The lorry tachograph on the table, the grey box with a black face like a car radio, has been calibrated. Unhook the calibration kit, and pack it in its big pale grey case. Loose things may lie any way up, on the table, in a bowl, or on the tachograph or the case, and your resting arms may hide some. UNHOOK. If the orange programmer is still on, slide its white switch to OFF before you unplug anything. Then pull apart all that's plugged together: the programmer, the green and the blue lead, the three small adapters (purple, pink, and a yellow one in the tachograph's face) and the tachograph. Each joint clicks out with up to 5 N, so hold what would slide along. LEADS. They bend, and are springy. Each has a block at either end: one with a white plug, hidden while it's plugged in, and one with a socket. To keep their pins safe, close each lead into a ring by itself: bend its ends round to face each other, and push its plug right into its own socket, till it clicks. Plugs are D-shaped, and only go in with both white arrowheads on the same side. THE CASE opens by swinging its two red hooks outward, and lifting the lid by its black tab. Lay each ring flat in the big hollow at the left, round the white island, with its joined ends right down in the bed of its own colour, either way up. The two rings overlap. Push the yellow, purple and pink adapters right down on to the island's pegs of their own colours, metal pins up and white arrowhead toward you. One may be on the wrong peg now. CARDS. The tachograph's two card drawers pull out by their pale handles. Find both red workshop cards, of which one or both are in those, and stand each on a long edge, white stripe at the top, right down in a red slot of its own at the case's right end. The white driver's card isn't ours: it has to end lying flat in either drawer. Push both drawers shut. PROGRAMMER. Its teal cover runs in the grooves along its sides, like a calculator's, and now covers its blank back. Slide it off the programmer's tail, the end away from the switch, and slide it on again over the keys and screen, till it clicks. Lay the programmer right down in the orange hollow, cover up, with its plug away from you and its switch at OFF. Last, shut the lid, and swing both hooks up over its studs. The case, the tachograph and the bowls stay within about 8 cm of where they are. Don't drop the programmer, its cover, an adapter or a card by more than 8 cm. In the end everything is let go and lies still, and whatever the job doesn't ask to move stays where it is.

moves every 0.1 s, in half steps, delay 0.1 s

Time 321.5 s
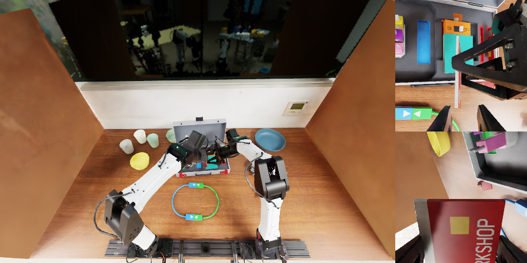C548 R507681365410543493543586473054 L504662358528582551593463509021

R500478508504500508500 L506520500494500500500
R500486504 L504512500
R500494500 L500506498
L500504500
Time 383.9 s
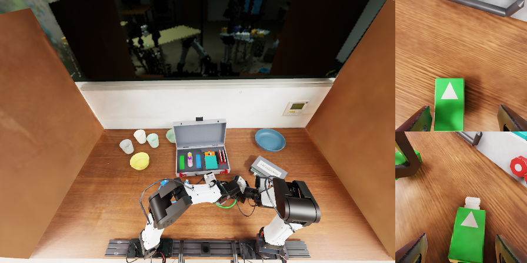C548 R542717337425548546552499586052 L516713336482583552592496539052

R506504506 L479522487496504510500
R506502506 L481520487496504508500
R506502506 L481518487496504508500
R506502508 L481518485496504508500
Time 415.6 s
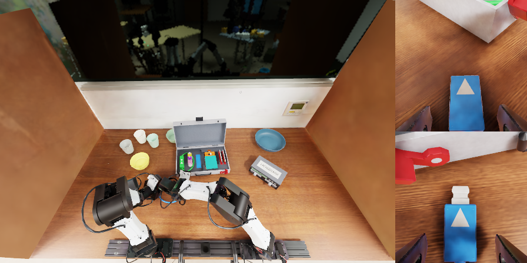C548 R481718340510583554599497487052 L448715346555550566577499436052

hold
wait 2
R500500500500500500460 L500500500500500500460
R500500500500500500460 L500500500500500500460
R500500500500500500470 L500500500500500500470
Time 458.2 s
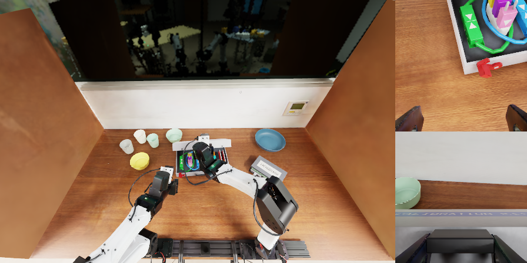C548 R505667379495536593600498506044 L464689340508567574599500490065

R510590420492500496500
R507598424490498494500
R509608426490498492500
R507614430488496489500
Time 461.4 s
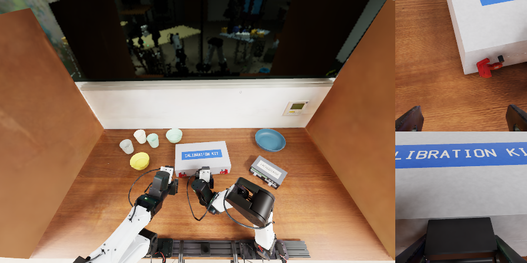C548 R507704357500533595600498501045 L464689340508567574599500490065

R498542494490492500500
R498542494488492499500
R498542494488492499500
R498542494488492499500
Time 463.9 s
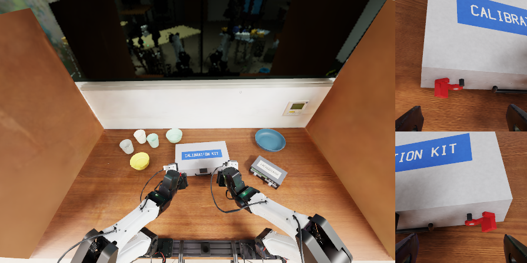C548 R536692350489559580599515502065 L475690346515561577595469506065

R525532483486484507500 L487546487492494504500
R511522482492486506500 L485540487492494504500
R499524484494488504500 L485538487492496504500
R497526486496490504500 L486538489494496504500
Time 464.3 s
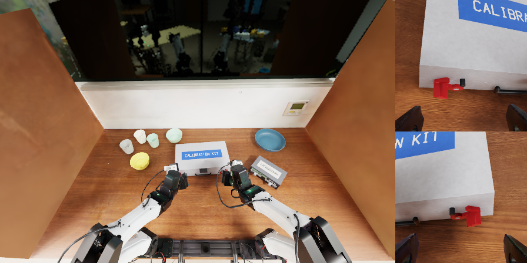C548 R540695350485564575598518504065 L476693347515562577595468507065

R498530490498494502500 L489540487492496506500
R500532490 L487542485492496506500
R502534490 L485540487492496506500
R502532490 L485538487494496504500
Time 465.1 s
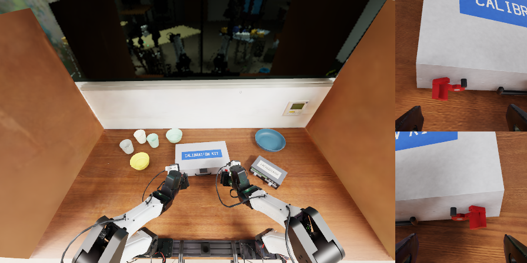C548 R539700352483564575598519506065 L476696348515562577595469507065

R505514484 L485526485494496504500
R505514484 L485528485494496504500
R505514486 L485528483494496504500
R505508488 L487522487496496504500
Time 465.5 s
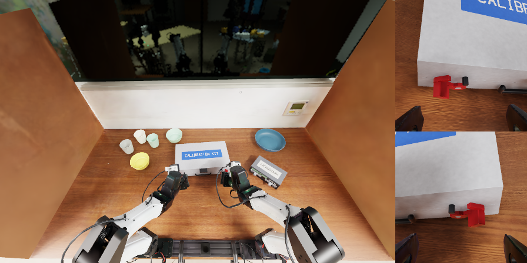C548 R539701351483565574598519506065 L476697347515563576595469507065

R502500494 L490512494
R500494498 L494506498
R500492500 L496502500
R500492502
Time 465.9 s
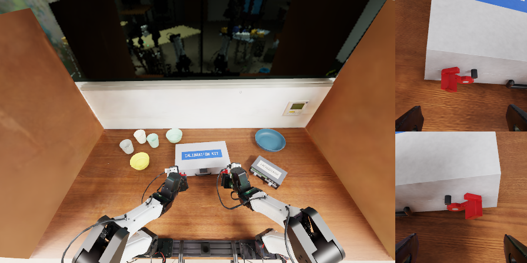C548 R539702350482566573598519507065 L475699346513564576595470509065

hold
hold
hold
R500512510498500508500 L502514510
R499526522497500514500 L501528520498500498500
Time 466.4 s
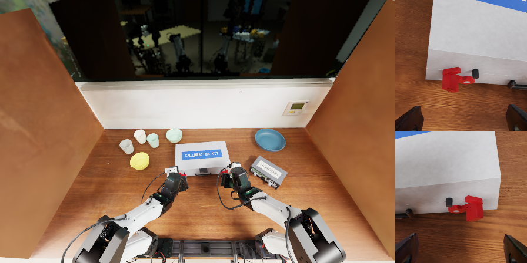C548 R539701351482564574598520507065 L475699346513564576595470509065

R497542526495498514500 L501538524
R493558518489496512500 L503538524496502498500
R489554516488496507500 L509532524
R487546519490498506500 L509528524
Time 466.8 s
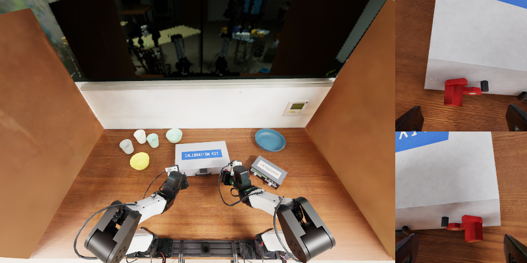C548 R540705356477561576596526508065 L474704351511564576594469512065

R489530516494498504500 L509516518
R491512514 L511500515500506498500
R493500512 L511488513504506498500
R493500512 L511484513504506498500
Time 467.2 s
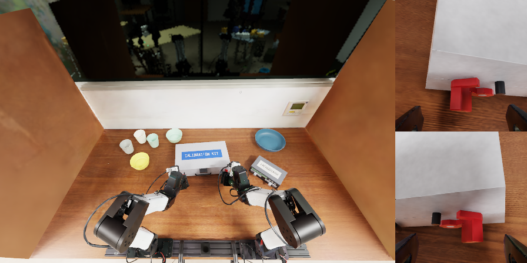C548 R539709356476564573596527508065 L474709352511566574594470513065

R487500511 L519486513504506498500
R481500511 L525486513504506498500
R476498509 L531486513504506498500
R474496509 L533482518506504498500
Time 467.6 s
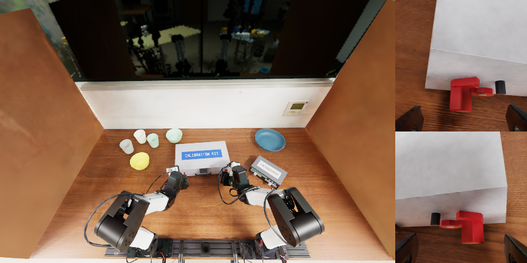C548 R538710357476564573596527508065 L474709352511566574594470513065

R470488507 L537472518506502498500
R472480509 L533464518506500498500
R472476509 L533460518506500496500
R474472509 L533456520508498496500
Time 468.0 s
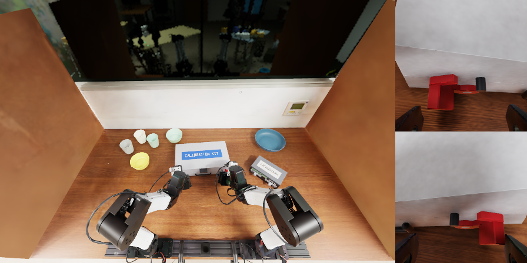C548 R535709357475564572596528509065 L478709352512567573595471511065

R472470507 L533454520508498494500
R468468507 L531456519510498494500
R466468506504500506500 L531456519510500494500
R466470506504500506500 L531456519510500494500
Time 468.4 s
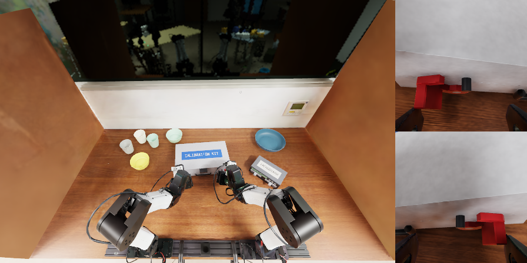C548 R534708357478565573597526506065 L480708352510568573595472512065

R470474505504498506500 L531458519510502492500
R476476505504498506500 L529460519510502490500
R480480505 L527460519510504490500
R480478505 L527460519510504492500
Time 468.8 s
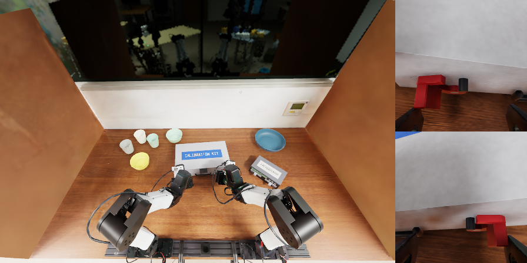C548 R532707357478565573596526506065 L480708352509568573595473513065

R480480505 L527460517510504492500
R484482505 L527462517508504492500
R486486503 L519470515506502492500
R490488504 L508488504
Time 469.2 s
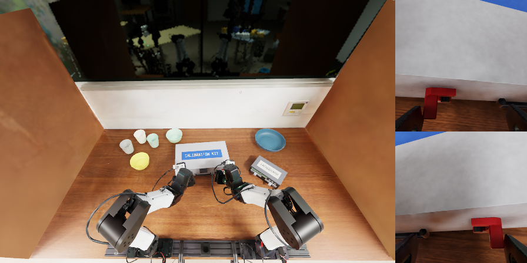C548 R531706357477564573596527506065 L483704354511565575595471512065

R494492502 L506492502
R494494502 L504494502
R494494502 L504494502
R496494502 L504494502
R496494502 L504494502
R496494502 L504494502
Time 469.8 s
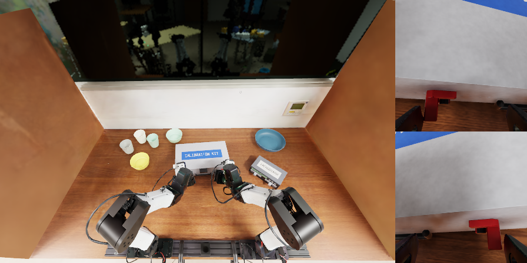C548 R531706357477564573596527506065 L483703354511565575595470512065

R496494502 L504494502
R496494502 L504496502
R496494502 L504496502
R496494502 L504496502
R496494502 L504496502
R496496502 L504496502
R506490492500500500529 L496490490500502500529
R513484483500500500529 L489484481500500500529
R527494479498504498514 L479498473496498504514
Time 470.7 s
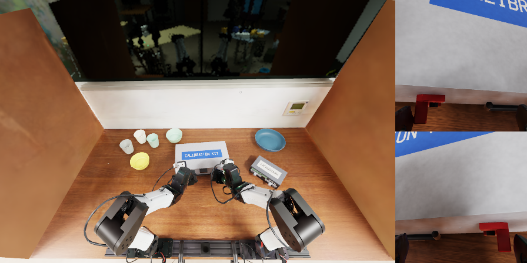C548 R528702357473562574595530509087 L485699355516562577594466509087

R540512466490508492500 L466520454489494512500
R548522452487508487500 L463524442485494513500
R544528460488510489500 L464530450487492513500
R539542472488510489500 L461544466487490515500
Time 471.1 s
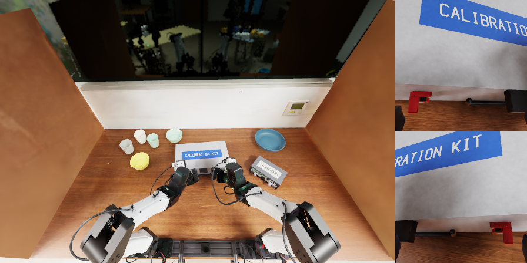C548 R529693355471558576594533512094 L486691351520559578592462505094

R537568474483510485500 L459566472483490519500
R539574476481510485500 L459568474483490519500
R539572476483510485500 L459566476485490519500
R539572476483510485500 L459566476485490519500
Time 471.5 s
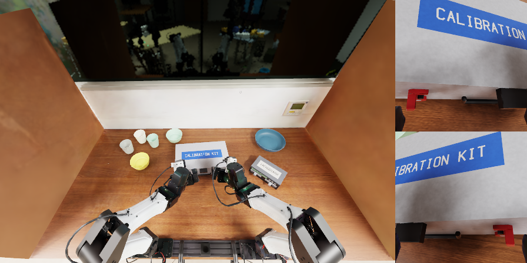C548 R529691354470557576594533512094 L486689350520559578592461505094

R533560481485508487500 L463562478487490517500
R524538493490508492500 L473548485489492514500
R516522499496506494500 L482528491494496508500
R512510501498504496500 L490512496
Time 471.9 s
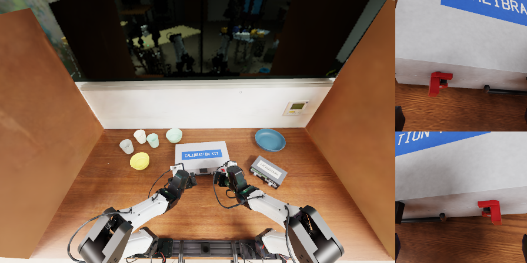C548 R531699351474563573595529509094 L482696348513564575594468510094

R510504502 L496504498
R506500502
hold
hold
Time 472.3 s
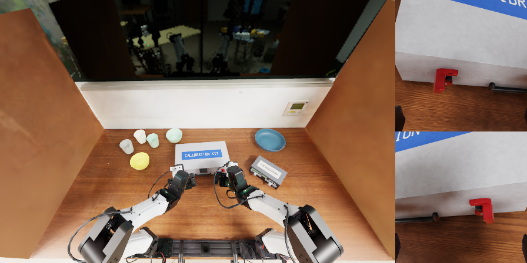C548 R533699351476564573596528507094 L481697347512565575594469511094

hold
hold
hold
hold
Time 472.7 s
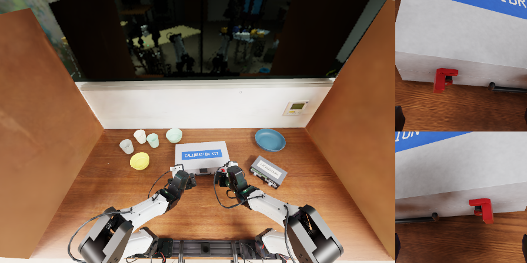C548 R533699351476564573596528507094 L481697347512565575594469511094

hold
hold
hold
hold
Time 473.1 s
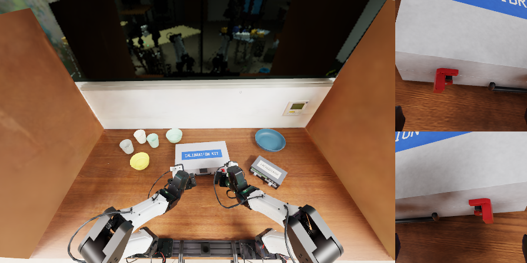C548 R533699351476564573596528507094 L481697347512565575595469511094

hold
hold
hold
hold
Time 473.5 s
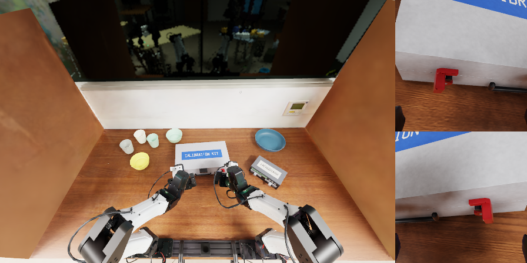C548 R533699351476564573596528507094 L481697347512565575595469511094

done
